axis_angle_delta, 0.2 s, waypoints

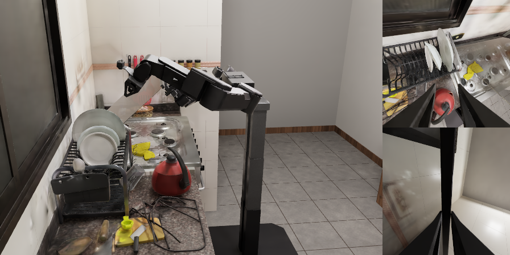R 477 -202 401, 63 0 78, -78 0 63, 16. L 635 273 445, 53 -36 -77, -32 -92 22, 40. Base. Camera 522 1862 858, -9 -94 -34, -100 10 0

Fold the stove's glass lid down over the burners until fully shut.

right position: 0.1 0.4 -0.6; rotation: -0.04 0.89 0.46 2.5; gripper: 6.4
left position: 0.0 0.0 0.0; rotation: 0.26 0.69 -0.67 0.5; gripper: 4.0
base: 0.0 0.0 0.0
